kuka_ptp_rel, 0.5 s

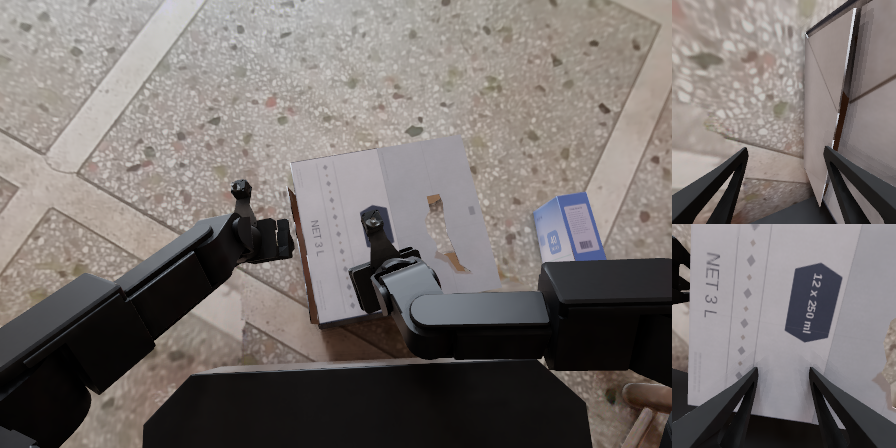R joints -42 19 96 -100 -68 -68 44, 329 -38 171, 27 9 -96, 30 -95 -1, 57. L joints 35 -29 -75 68 94 28 -40, 396 146 79, 4 -32 -95, 7 -94 32, 84. Camera 226 64 950, 23 -5 -97, -5 -100 4

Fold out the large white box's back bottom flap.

R: PTP_REL {A1 -0.23, A2 0.02, A3 -0.11, A4 0.09, A5 -0.08, A6 0.18, A7 0.27}
R: GRIP(56.5)
L: PTP_REL {A1 -1.56, A2 1.62, A3 2.33, A4 -4.29, A5 2.55, A6 -9.71, A7 0.12}
